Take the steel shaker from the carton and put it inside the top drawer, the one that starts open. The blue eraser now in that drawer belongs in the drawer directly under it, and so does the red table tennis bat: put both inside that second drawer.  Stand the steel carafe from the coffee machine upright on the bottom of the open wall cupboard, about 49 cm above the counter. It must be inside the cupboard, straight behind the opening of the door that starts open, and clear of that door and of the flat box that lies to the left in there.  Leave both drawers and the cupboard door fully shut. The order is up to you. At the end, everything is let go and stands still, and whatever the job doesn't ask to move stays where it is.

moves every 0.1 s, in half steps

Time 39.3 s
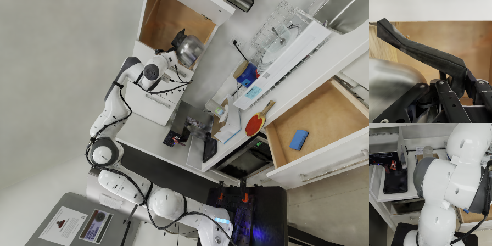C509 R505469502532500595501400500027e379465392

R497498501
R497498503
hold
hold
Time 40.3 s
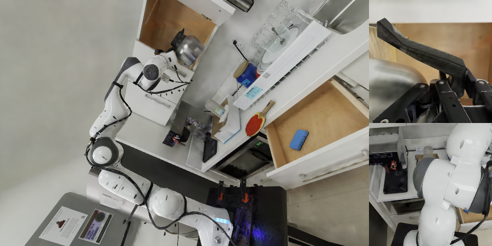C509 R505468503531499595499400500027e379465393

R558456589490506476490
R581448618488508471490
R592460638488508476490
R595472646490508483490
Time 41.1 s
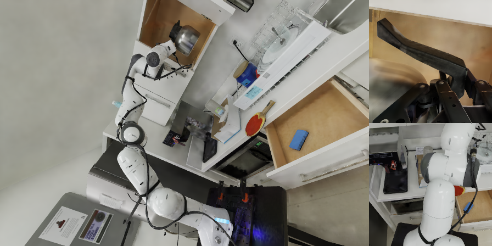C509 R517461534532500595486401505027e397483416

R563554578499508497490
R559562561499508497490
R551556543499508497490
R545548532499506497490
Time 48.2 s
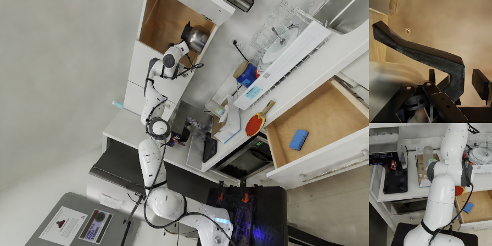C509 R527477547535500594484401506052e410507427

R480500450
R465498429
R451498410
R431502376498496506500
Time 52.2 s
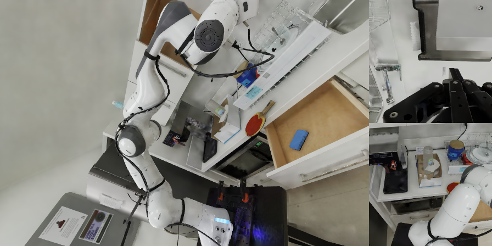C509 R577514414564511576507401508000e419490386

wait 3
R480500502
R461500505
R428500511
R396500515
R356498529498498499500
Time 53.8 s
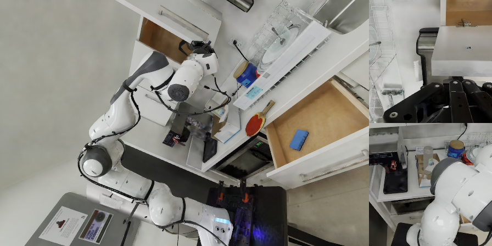C509 R531513437561510579508401507000e382465382

R331508618499492497500
R348508625497492497500
R363510631497492497500
R380510636497492497500
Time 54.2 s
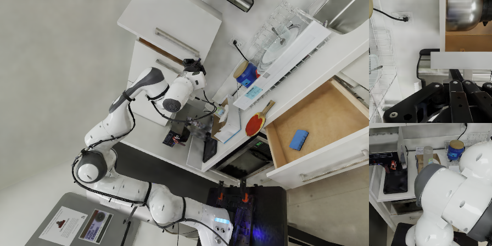C509 R513512458558510581508401507000e372462380

R394510640497492497500
R412510643495492496500
R426510645495492496500
R451508649495494496500
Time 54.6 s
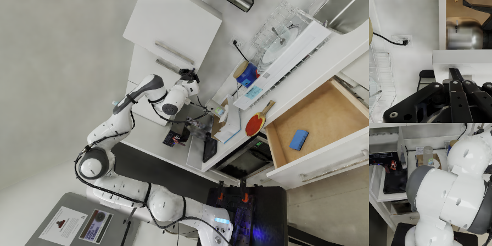C509 R500512481555509583508400506000e370462384

R473508653495494496500
R494512654495494496500
R510514654493494495500
R523514642493496495500
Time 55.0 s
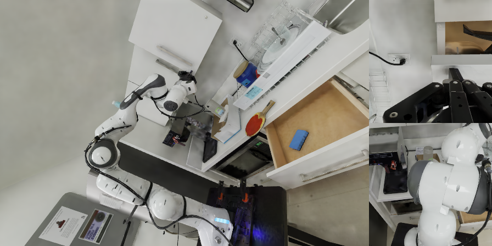C509 R497512503552509585507400506000e376464392

R530514632493498495500
R533512609493500495500
R532510589493500495500
R529508571496500494500
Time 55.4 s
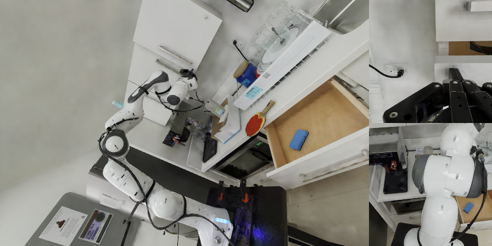C509 R500513519550510586507401507000e383469402

R527506561496500494500
R523506549495500496500
R519506543495500496500
R513504536
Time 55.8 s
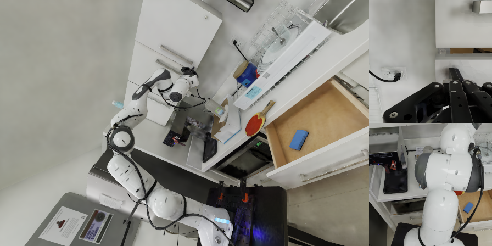C509 R504513526550509586506400507000e388472407

R509504530
R506504526
R505504524
R503504519
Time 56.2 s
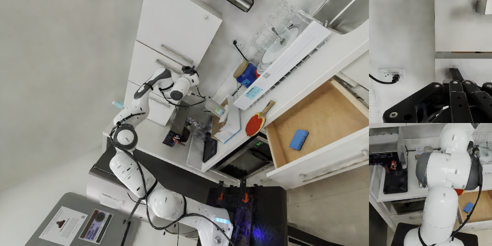C509 R505513529551509586506400507000e390474409

R501504513
R499506508
R496506505
R494506504
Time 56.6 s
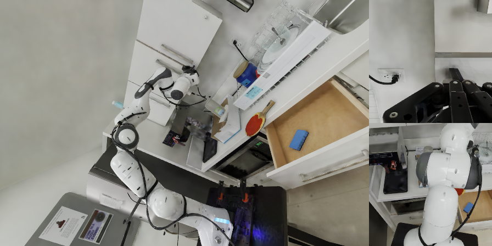C509 R506513530551509586506400507000e390475410

R494506504
R494504504
R497502503
R497502503
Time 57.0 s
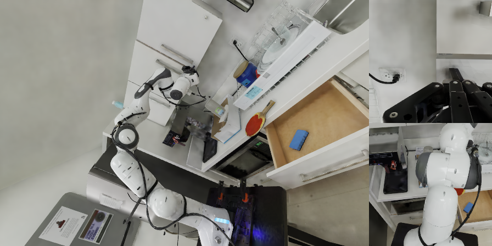C509 R506513530551510586505401509000e390475410

R497502503
R497502503
R497502503
R497502503
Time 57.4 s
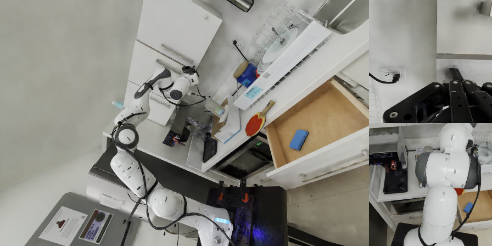C509 R506513530551510586505401509000e390475410

R497502503
R497502503
R497502503
R497502503
R480504485495486502500
R463504469489474506500
R442514447482460508500
R425518425477452508500
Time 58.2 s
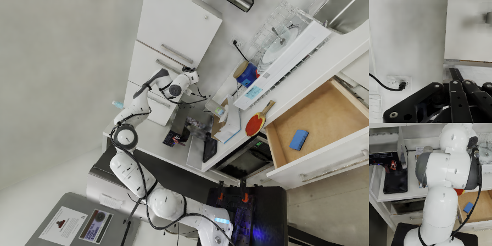C509 R502516530539519590505402519000e389474408

R405544411463452500500
R388570405451452493500
R375596411442452489500
R368612417438452487500
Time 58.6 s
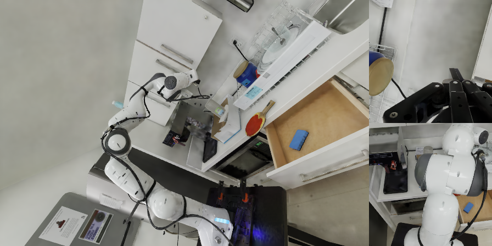C509 R490528521518543589492411545000e385470402

R368620421435452484540
R371624424435452484540
R373622430437448480540
R378620434442446478534
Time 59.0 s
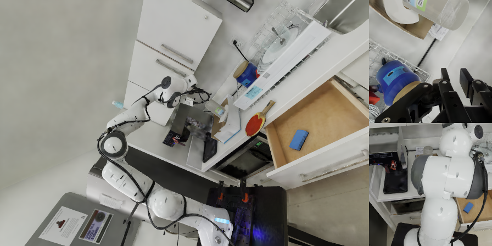C509 R473548514505570571468434568026e381468400

R384620436446442473525
R387620438449440472515
R388620440450438470506
R391618444452434469500
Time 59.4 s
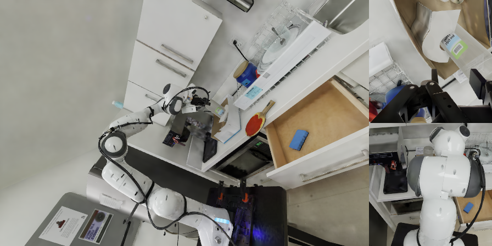C509 R458568509499588548439462569046e379467402

R403614451455438468500
R417610459458440470500
R440594468467452475500
R457578473474462480500
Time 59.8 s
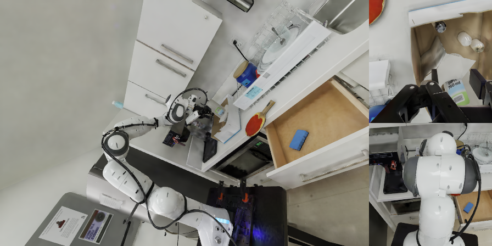C509 R445583506502596527417486553046e378468405

R469576476480472485500
R472580478483478489500
R477582482485482489500
R481580483486484492500
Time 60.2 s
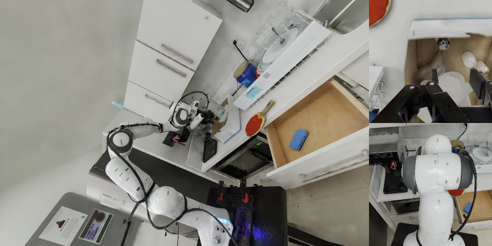C509 R440595505506598519410497543046e379470410

R489556485492490494500
R497530481496496498500
R505510478
R507500477
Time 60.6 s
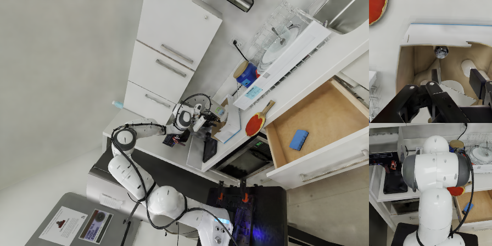C509 R438600506507598516408500540046e380472413

R507498477
R505498478
R502498479
R499496482
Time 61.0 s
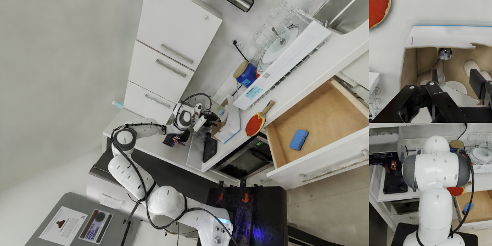C509 R439601505507598516409500541046e380472413

R497494486
R498494490
R498494495
R498496499
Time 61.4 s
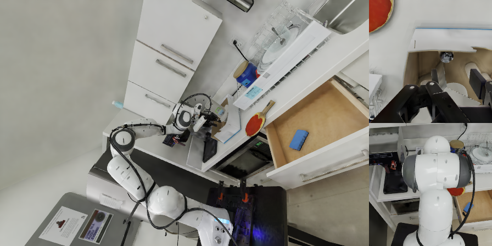C509 R439600503507598516409500540046e380472412

hold
R497502503
R497502503
R498502504
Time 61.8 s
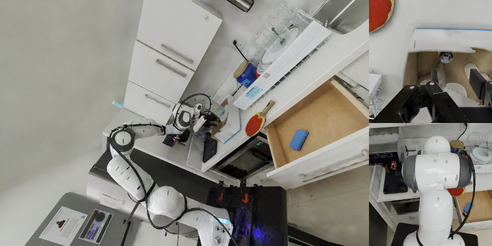C509 R439600503507598516408500540046e380471411

R500502504
R500502504
hold
hold
